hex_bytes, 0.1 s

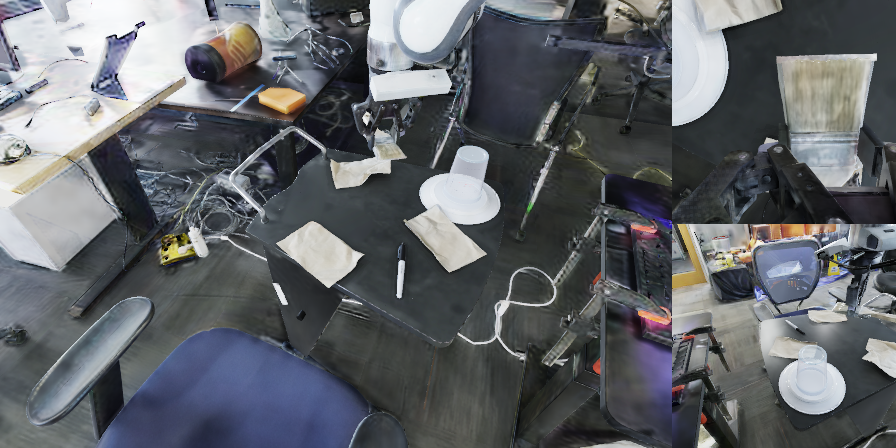R 99 429 694, 0 100 0, -98 0 -22, 51. Camera 586, -1 69 72, 100 1 0

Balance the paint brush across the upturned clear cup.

8237707F6800800800E12
